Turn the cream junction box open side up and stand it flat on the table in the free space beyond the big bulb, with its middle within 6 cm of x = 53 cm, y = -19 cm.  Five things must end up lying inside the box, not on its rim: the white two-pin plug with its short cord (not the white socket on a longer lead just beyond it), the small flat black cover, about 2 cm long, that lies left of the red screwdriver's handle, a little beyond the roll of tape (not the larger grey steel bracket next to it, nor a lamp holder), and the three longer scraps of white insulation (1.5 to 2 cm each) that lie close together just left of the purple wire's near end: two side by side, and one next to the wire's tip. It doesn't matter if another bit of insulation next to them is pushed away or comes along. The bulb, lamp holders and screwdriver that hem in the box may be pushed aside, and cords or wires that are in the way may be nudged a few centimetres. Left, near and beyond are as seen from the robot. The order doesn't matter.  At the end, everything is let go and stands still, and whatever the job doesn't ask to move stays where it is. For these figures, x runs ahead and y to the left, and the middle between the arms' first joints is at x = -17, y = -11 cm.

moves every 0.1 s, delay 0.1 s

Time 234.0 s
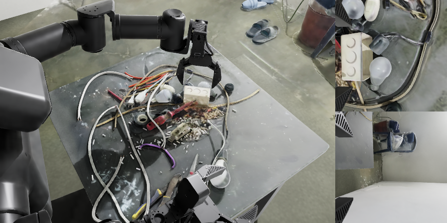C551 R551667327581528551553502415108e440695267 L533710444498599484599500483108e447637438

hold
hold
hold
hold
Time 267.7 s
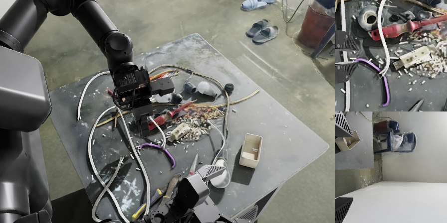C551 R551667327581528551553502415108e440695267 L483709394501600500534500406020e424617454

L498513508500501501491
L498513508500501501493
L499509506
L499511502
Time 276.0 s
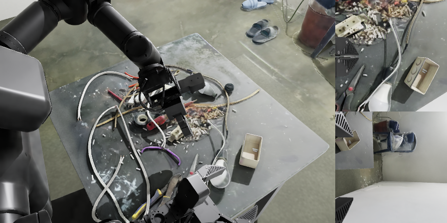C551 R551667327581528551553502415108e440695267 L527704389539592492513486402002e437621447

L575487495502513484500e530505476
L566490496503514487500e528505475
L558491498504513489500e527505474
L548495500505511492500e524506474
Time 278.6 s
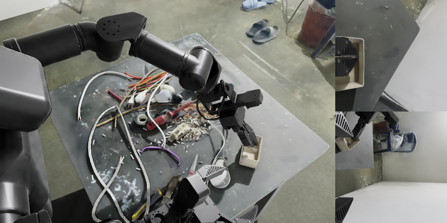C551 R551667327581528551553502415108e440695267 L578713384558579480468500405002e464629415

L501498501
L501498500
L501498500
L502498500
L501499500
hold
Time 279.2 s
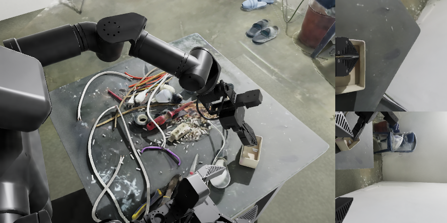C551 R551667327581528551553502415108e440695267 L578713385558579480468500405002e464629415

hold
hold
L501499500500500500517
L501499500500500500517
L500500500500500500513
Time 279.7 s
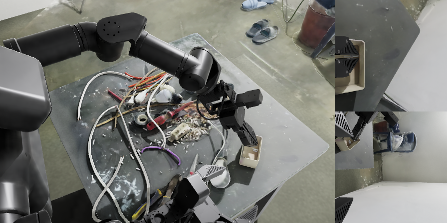C551 R551667327581528551553502415108e440695267 L578713385559579480468500405009e464629415

L499501499500500500505
hold
hold
hold
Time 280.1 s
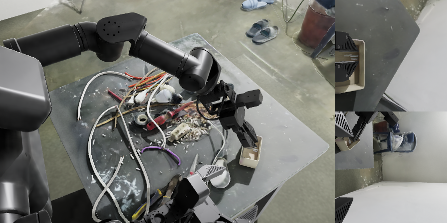C551 R551667327581528551553502415108e440695267 L578713385559579480468500405018e463629415

hold
L499494501
L497488501
L497484502
L496485501
L496486500
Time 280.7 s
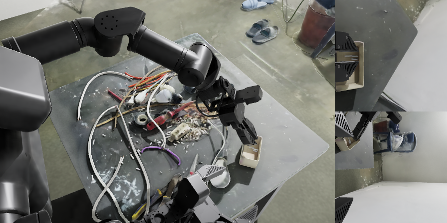C551 R551667327581528551553502415108e440695267 L577708385559579480468500405018e462626418

L496486500
L498491500
L500497500
hold
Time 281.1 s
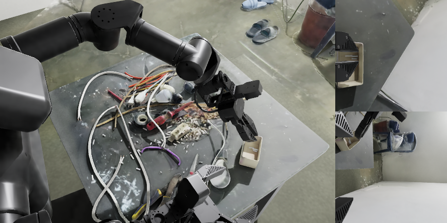C551 R551667327581528551553502415108e440695267 L576704386559578480468500405018e461623420

hold
L494500504501500502500e499495501
L478501516504499507500e495482508
L456503536508497512500e488467517
L432504556510495517500e479454524
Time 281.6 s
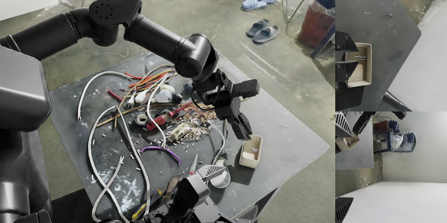C551 R551667327581528551553502415108e440695267 L569705389553583483470500405018e459618423

L407506568510491523500e470447527
L388505572508487526500e463446526
L379502563505486526500e458451523
L382498548502485524500e457459519
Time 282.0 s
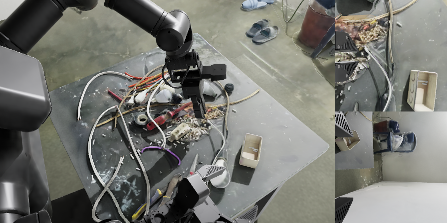C551 R551667327581528551553502415108e440695267 L529707415523597498484502401018e448599433

L403496528499487519500e464469513
L439496514499493511500e477482507
L476498506500498504500e490493503
L495499501
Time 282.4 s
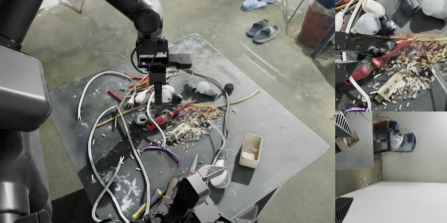C551 R551667327581528551553502415108e440695267 L496706425501600500499500400018e435588438

hold
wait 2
L499506501500495500500
L499512501500491500500
L498515501500492501500
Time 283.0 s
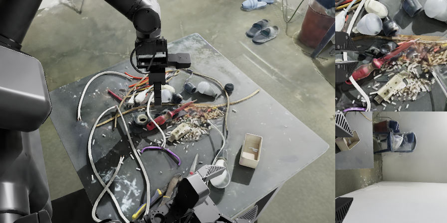C551 R551667327581528551553502415108e440695267 L496707426501600500504499400018e435588438

L498514500500492501500
L500514501501492500500
L499514501501493500500
L497510500500495501500
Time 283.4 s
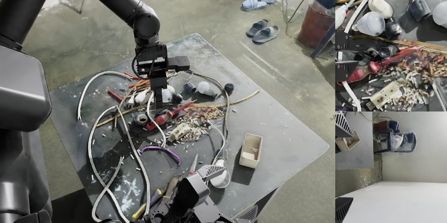C551 R551667327581528551553502415108e440695267 L496713426501600500516500401018e436590439

L498508500
L500509501
L500510501
L500509501
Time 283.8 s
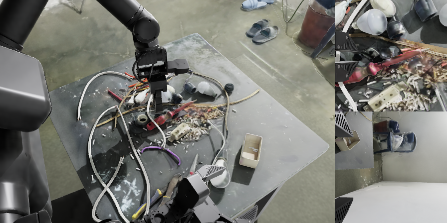C551 R551667327581528551553502415108e440695267 L495716426500600500519500402018e437592439

L500508500
L501507501
L501506501
L501506501
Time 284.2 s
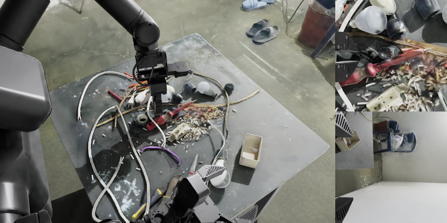C551 R551667327581528551553502415108e440695267 L495719426500600500519500402018e438594440

L500505500
L500504500
L500504500
L500505500
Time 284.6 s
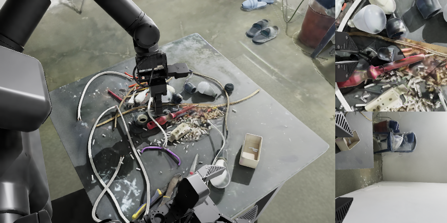C551 R551667327581528551553502415108e440695267 L495721426500600500519500402018e438595440

L500504500
L502502499
L503501499
L503500498
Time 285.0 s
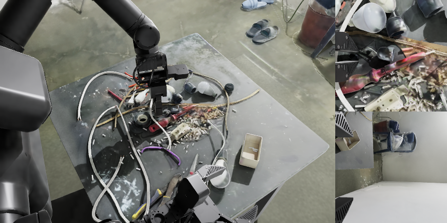C551 R551667327581528551553502415108e440695267 L495722426500600500519500402018e439595440

L502500498
L501501499
L500503500
L500504500
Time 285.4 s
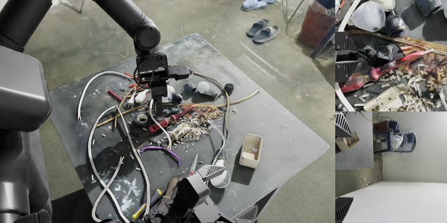C551 R551667327581528551553502415108e440695267 L496722425500600500519500402018e439596439

L500503501
L500503501
L501503501
L500503500
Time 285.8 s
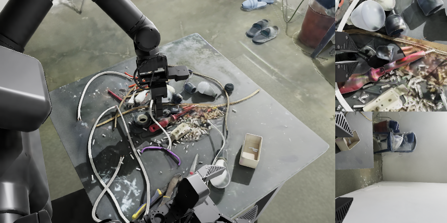C551 R551667327581528551553502415108e440695267 L496723425500600500519500402018e440596439

L501503500
L500502500
hold
hold
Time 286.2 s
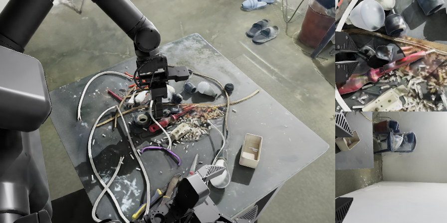C551 R551667327581528551553502415108e440695267 L496724425500600500519500402018e440597439

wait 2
L500501500500500500494
L500501500500500500494
L500500500500500500490
L499500500500500500492
L499501499500500500493
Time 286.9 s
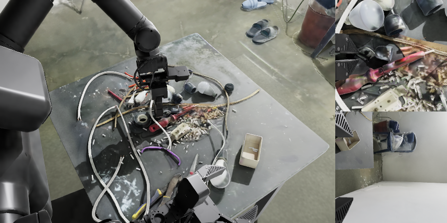C551 R551667327581528551553502415108e440695267 L496724425500600500519500402012e440597439

L499501499500500500495
L499500500500500500495
L499494500499500500504
L499488500
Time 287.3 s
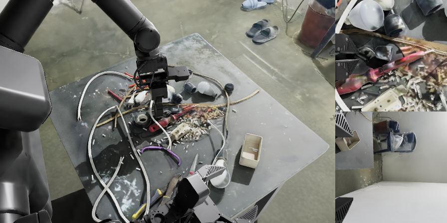C551 R551667327581528551553502415108e440695267 L496723425500600500519500402012e439596439

L500484501
L501484500
L501484501
L501487501
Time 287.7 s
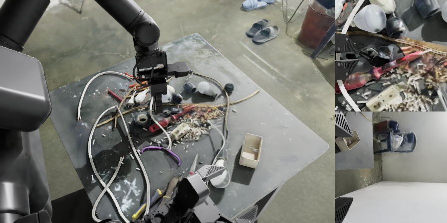C551 R551667327581528551553502415108e440695267 L496717425500600499519499402012e437593439

L501487501
L500485501
L500483501
L500484501
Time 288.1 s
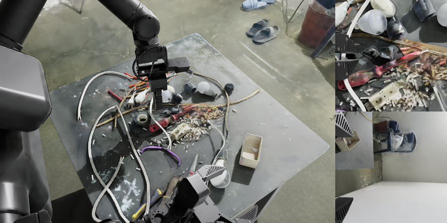C551 R551667327581528551553502415108e440695267 L496713425500600499519499402012e436590439

L500484501
L501487501
L501493501
L501497501
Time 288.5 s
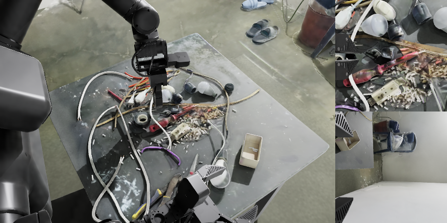C551 R551667327581528551553502415108e440695267 L496708425500600499519499402012e434588439

L500498501
L501498501
L501498501
L500498501
L501498501
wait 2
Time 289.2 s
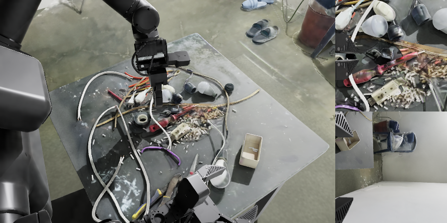C551 R551667327581528551553502415108e440695267 L496707425500600499519499402012e435588438

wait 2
L505500500501501499500e503501498
L520501498502505496500e509505496
L540503493503509492500e517512494
L558503484502512489500e523518492
L572502475501515486500e528524490
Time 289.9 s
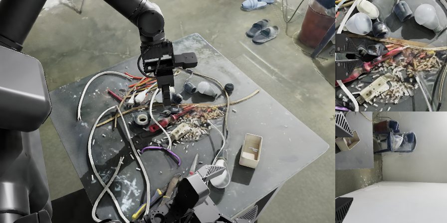C551 R551667327581528551553502415108e440695267 L507708424509600503510502401012e439590437

L581501466500516483500e530529487
L583499456499516482500e530533485
L581497449497516482500e529537483
L576495445495514483500e527539482
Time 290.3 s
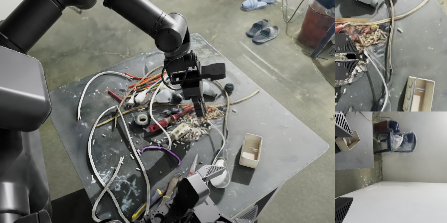C551 R551667327581528551553502415108e440695267 L541707410533594499486504401012e450602431

L566495448494511484500e523539482
L556495453493509486500e518537482
L544497462494506489500e514534483
L535499470495504491500e511529486
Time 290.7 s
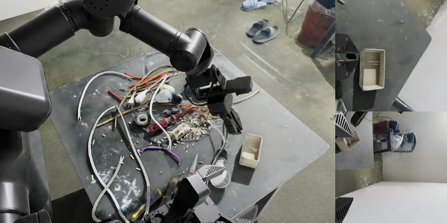C551 R551667327581528551553502415108e440695267 L569704389554583485470502405012e459617424

L524500478495503493500e507522489
L513501488496501496500e503513494
L504501496e501506498
L501500497
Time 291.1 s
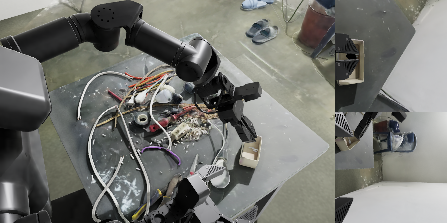C551 R551667327581528551553502415108e440695267 L575704384558579480468500405012e461624420

hold
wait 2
L503510499e503506493
L508527497e508516483
L507533498e508520481
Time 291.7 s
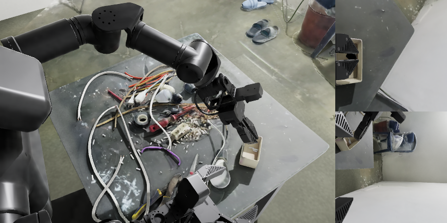C551 R551667327581528551553502415108e440695267 L577707383559578480468500405012e462626419

L501520500e504512490
L501504502
L501499501
hold
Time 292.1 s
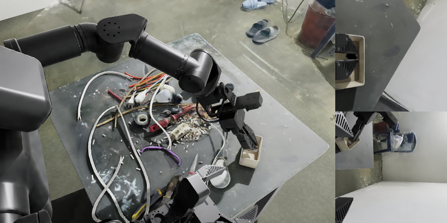C551 R551667327581528551553502415108e440695267 L578713383558579480468500405012e464630415

hold
hold
L500499501501500500522
L500500501501500500522
L500500500500500500516
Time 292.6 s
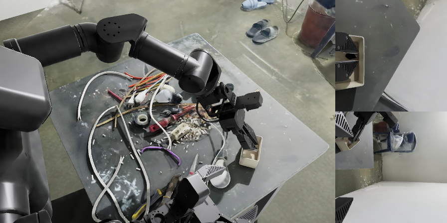C551 R551667327581528551553502415108e440695267 L578713383559579480468500405027e464630415

L500501500500500500506
hold
hold
hold
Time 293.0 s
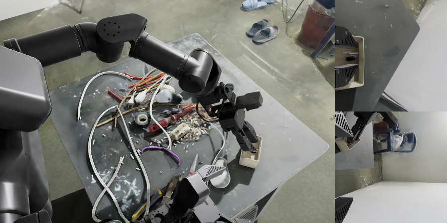C551 R551667327581528551553502415108e440695267 L578713383559579480468500405032e464629415

hold
L498494500
L497488501
L497483501
L497483501
L497484500
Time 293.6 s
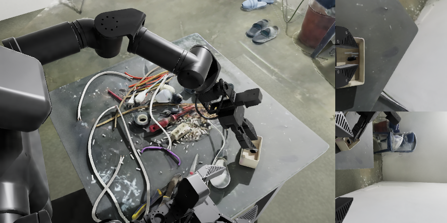C551 R551667327581528551553502415108e440695267 L577709383559579481468500405032e463627417

L497484501
L498489500
L500495500
hold
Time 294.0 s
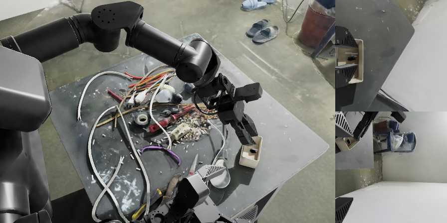C551 R551667327581528551553502415108e440695267 L576705384559579480468500405032e462624420

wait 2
L499498501501501500500e500497500
L499495505505505498500e499492502
L497492510511510496500e497485506
L493490516516514495500e494478509
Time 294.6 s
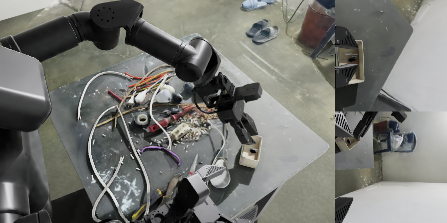C551 R551667327581528551553502415108e440695267 L575703385559578482463506407032e461621421

L486490520519518495500e491472511
L477493526521522497500e487466513
L466498533523525500500e483463514
L453503540524525503500e479460515
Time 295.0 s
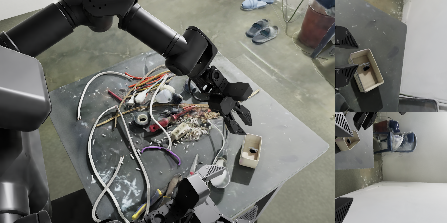C551 R551667327581528551553502415108e440695267 L568700393559579486439533428032e457610425

L438508545523525507500e475458515
L424512549521525511500e471459514
L411514552518523515500e468460513
L400515551515520518500e465463511
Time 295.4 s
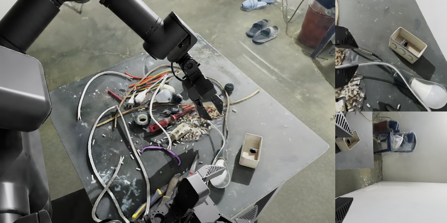C551 R551667327581528551553502415108e440695267 L541704412546589493414541469032e447594431

L394512546512518519500e464466509
L393509537509516519500e464471508
L398506529506513518500e465476507
L408503519502510517500e469481505
